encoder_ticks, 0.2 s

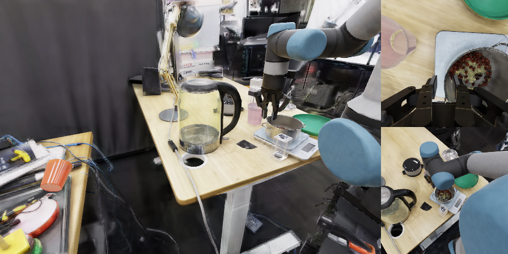R joints -196 -89 135 -133 -92 54, 391 21 90, -5 -2 -100, -94 -35 6, 26. Camera -94 521 394, 82 -31 -48, -36 -93 -2
-180,1034,3579,537,1004,2663,26

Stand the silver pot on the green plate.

-182,1049,3588,514,1004,2661,25
